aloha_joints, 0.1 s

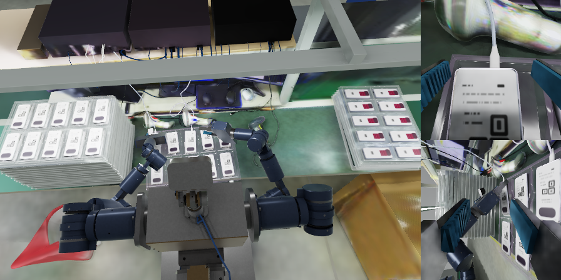R joints 125 -103 67 89 42 -67 -133, 486 -32 161, 38 86 -34, 3 -38 -92, 40. L joints -101 -99 133 -91 33 73 -51, 586 256 -1, 73 6 -68, 10 -99 2, 78. Camera -197 -49 1278, 49 -1 -87, -6 -100 -2
[-1.771, -1.726, 2.319, -1.580, 0.584, 1.275, -0.888, 0.84, 2.188, -1.804, 1.170, 1.549, 0.740, -1.161, -2.323, 0.43]

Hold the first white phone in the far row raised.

[-1.781, -1.755, 2.335, -1.546, 0.604, 1.278, -0.904, 0.83, 2.188, -1.804, 1.170, 1.549, 0.740, -1.161, -2.323, 0.42]
